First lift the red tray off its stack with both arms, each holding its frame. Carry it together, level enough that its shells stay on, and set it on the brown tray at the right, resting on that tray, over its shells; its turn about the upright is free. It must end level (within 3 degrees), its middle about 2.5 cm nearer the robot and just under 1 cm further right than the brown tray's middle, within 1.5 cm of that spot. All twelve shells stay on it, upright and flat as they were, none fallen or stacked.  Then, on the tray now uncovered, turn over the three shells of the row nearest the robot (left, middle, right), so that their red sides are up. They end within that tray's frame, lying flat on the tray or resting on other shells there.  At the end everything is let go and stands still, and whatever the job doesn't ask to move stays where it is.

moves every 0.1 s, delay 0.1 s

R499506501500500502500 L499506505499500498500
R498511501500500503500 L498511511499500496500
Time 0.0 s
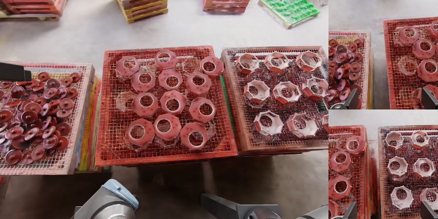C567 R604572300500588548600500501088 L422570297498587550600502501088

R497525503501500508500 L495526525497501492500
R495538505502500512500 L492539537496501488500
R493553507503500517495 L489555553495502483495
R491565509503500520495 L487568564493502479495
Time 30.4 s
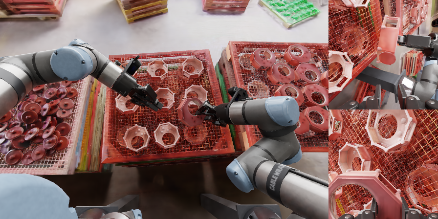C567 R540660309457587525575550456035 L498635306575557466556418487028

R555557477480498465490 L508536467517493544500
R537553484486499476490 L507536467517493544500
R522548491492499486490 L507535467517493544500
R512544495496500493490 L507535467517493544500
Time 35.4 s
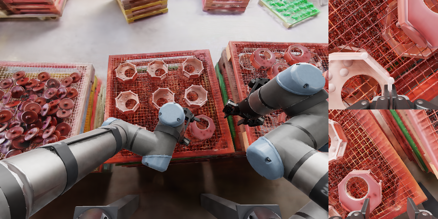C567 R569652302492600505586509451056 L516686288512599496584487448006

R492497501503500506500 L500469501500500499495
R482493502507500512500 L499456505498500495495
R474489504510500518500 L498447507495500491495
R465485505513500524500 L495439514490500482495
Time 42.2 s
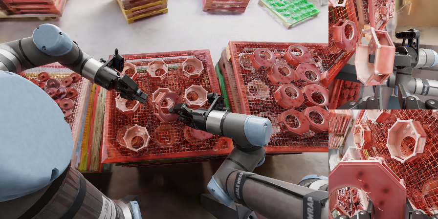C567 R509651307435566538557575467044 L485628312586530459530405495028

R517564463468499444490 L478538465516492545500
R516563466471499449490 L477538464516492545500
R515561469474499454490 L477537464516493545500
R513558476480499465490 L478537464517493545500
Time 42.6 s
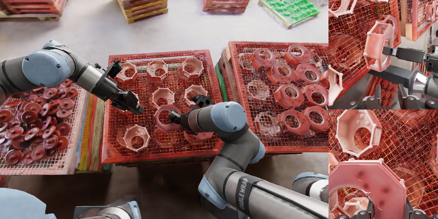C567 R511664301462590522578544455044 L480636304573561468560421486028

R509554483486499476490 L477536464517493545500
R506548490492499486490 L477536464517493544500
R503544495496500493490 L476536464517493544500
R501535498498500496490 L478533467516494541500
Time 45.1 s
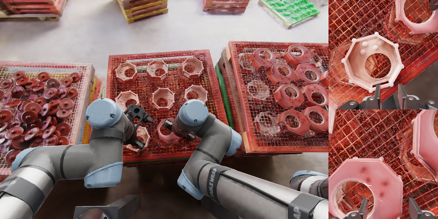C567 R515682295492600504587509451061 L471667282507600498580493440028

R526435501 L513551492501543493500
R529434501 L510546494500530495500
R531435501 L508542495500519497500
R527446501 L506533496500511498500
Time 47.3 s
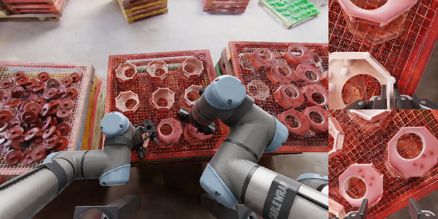C567 R527654295492600505587509451061 L476686279512599494546489412009

R499499502502500503500 L500479501500500500494
R499497503503500506500 L500469501499500500495
R498493505507500512500 L503456506496499496495
R496488508510500518500 L505446509492498493495
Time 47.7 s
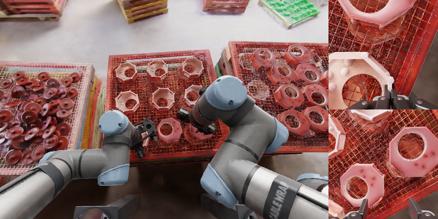C567 R526654295490599506586512451061 L476682279513599494546489412005

R495484510514500524500 L511438518484496485495
R494481512516500528500 L516434525477494479495
R493478513518500531500 L521431533469492472495
R493477514519500533500 L525429539464491467495
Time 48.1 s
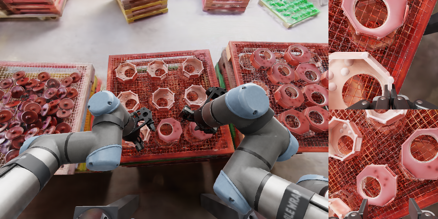C567 R525651298472595516582532453061 L478669283523596483546474415005

R493476514520500534505 L527428543460489464495
R493475514520500534505 L529427546458489462495
R494475513520500534506 L529427548457488461495
R494474513520500534506 L529427550457488460495
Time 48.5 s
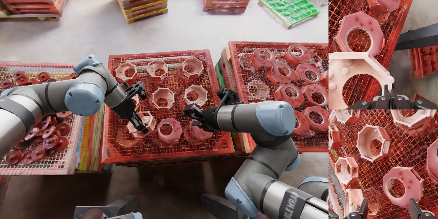C567 R522646302447580530569561460063 L485652292550575458539437433005

R495474512520500534500 L528427551456488460495
R495474512520500534500 L528427552456488461495
R495475512520500534500 L527428553456488461495
R495475512520499533500 L527428554456488461495
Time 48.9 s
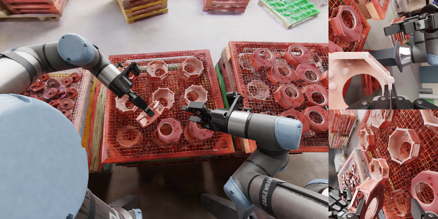C567 R520639305428555541548583472067 L492635303574535443517408465005

R496477510518499531500 L525433551459488464495
R497478510517499529500 L523439548462489466495
R498483507514500523500 L519452540469491473495
R499487506511500519500 L515463532475493479495
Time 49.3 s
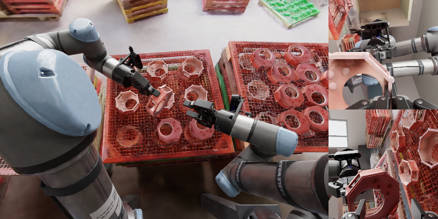C567 R519634308416528547524596486067 L498618315583490445488401499005

R499492503507500512500 L510476522484496486495
R500496502504500507500 L506486513490498492495
R500498501502500504500 L503493507495499496495
L502497503497500498495
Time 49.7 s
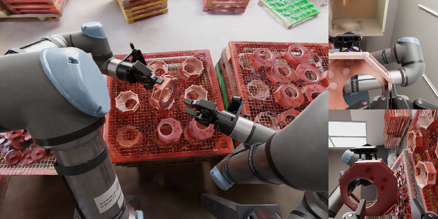C567 R519631309414514549512599493067 L500611321583471452474404514005

L501500502
L501501501
hold
hold
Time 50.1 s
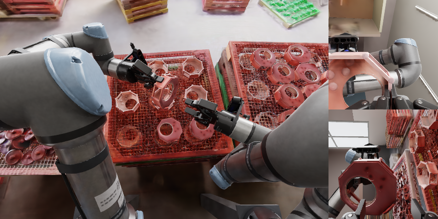C567 R519631310414512549511599494067 L501610321583469453473405516005

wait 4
R496500501
R493500503
R484501507500501499500
R476501510
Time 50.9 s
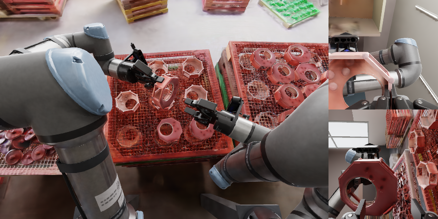C567 R518631310414512549511599494067 L501611321582469453473405516005

R468501514
R462502517501502500500
R462502518
R464503517
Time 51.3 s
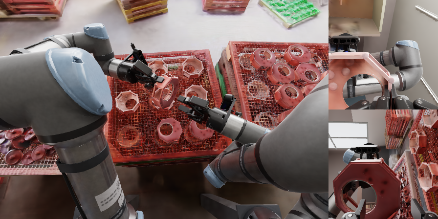C567 R511632313414513550511599494067 L501611321582468453473405516005

R471503514
R478503511
R486502507
R491502505
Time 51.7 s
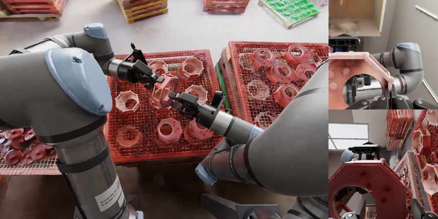C567 R504632317415512551511599494067 L501610321582469453473405516005

R495501502
R497501501
hold
hold
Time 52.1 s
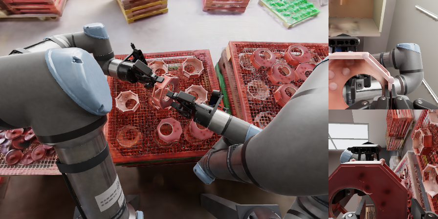C567 R503633318415512551511599494067 L501610321582469453473405516005

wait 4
R500500500500500500485
R500500500500500500485
R500500500500500500460
R500500500500500500460
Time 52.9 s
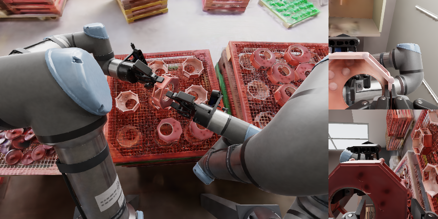C567 R502633318415512551511599494060 L501610321582469453473405516005

R500500500500500500460 L500500500500500500514
R500500500500500500460 L500500500500500500509
R501498500500500500460 L497502501501500500523
R501498500500500500460 L493503503501500500523
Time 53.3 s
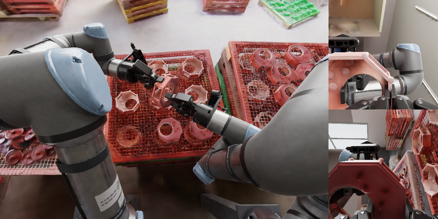C567 R502633317415513551511599494044 L501610321583469453473405516009

R502498499500500500460 L484505507501500501516
R504499498 L475508510501499502513
R506501494499499497490 L460509506503498508509
R507504491499498495490 L447509501505497514500
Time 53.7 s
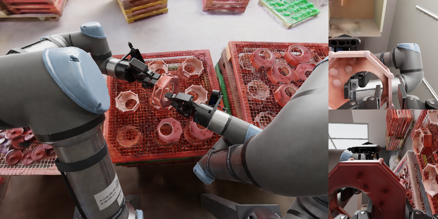C567 R503632317415513551511599494044 L498611323583470453474405515028

R501513486496495486490 L431504488509494525513
R495522482494492478490 L420500476513492534513
R483535478491488466490 L410496465516490542519
R473545474488485457490 L404495457518489547518
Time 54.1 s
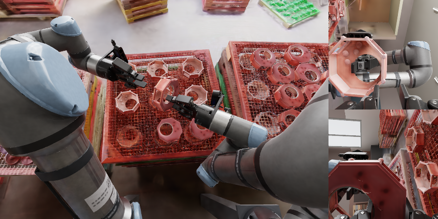C567 R503635315415522548521597492044 L482612321588488455490401507036

R466554471486482450490 L401494453519488551521
R462558469485481446490 L398493451519487553519
R460560468484480443490 L397493450519486554522
R458562466484479441490 L396492449520486554519
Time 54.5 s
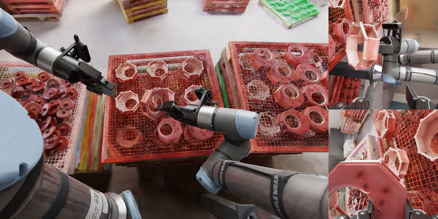C567 R495646309424556533555582487044 L459610310588531464530405492054

R457563465483478439490 L395492449520486554522
R457564465483477438490 L394491449520487554519
R461563467484479442490 L400491452518488550521
R466562470486481447490 L407491456517488547518
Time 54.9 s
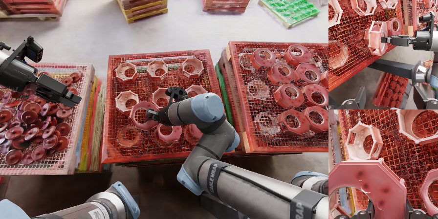C567 R486660303451586515586550489044 L434608298568571482569430483073

R475561475489485459490 L425492464514490537512
R483557482492489471490 L441494471511492530509
R491551489495493483490 L461496481507495519500
R495547493497496490490 L477498488504497512500
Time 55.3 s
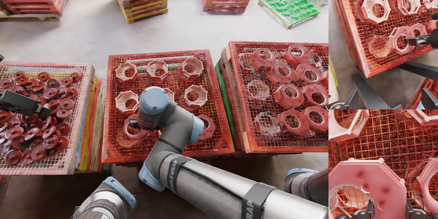C567 R479675297484599502599516498044 L415606289542591497589459483088

R498538496499498495490 L488499494502499506500
R499530498 L494500497501499503500
R499520499 L497500498
R500513499
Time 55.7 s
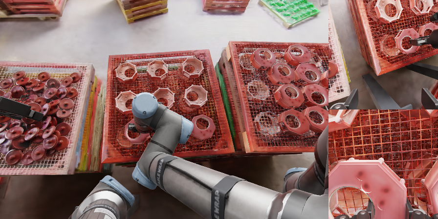C567 R478684296490600500600510500044 L410606287535594500592466483088

R501508499
R501505499
R501503499
R501503499
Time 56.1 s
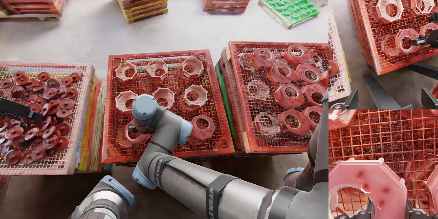C567 R478686296490600500600510500044 L410606286534594501593466484088

R500502499
hold
hold
hold
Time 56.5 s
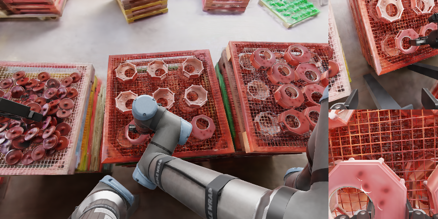C567 R478687296491600500600509501044 L410606286534594501593466484088

hold
hold
R500499500500500500517
R500499500500500500517
R500495500500500500517
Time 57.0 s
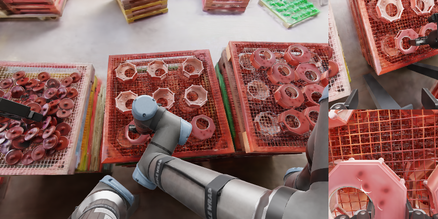C567 R478687296491600500600509501044 L410606286534594500593466484088

R501492501500500500517
R501482501500500500514
R502473501
R505459501
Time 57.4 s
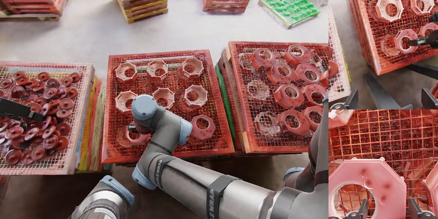C567 R478685296491600500600509501061 L410606286534594500593466484088

R507447500
R514435499
R519427497
R529423493500500501511
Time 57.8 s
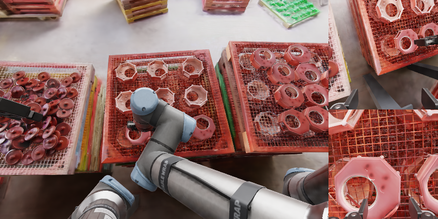C567 R480674296491600500600509501061 L410606287534594501593466484088

R537421490500500501511
R545422487500500501519
R551424484500500500519
R551430484500500500517
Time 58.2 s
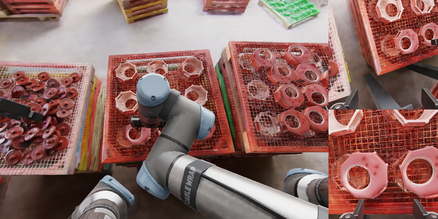C567 R487655294491600500600509501071 L410606287534594501593466484088

R549436484500500500516
R541448487500500500509
R533460490500500500508
R522474493
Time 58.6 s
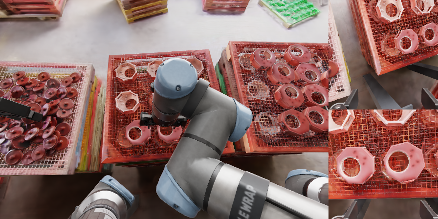C567 R499639290491600500600509501087 L410606287534594501593466484088

R514484496
R508492498
R504496499
R502498500
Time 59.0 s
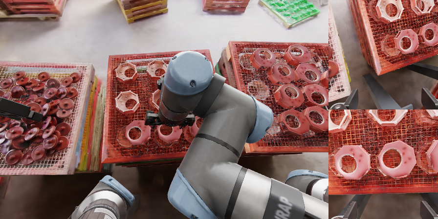C567 R503634289491600500600509501088 L410606287534594501593466484088

hold
hold
hold
hold
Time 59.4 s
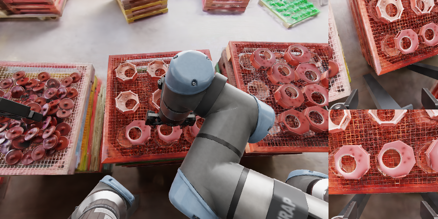C567 R503634289491600500600509501088 L410606287534594501593466484088

hold
hold
hold
hold
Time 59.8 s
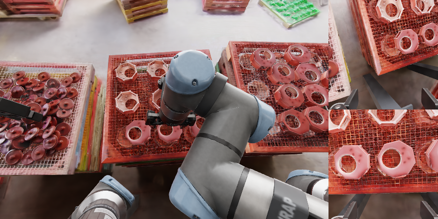C567 R503634289491600500600509501088 L410606287534594501593466484088

hold
hold
hold
hold
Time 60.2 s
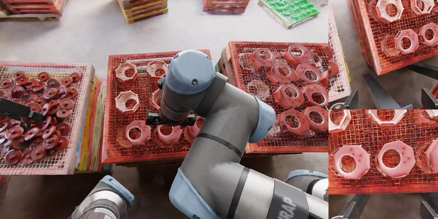C567 R503634289491600500600509501088 L410606287534594501593466484088

done
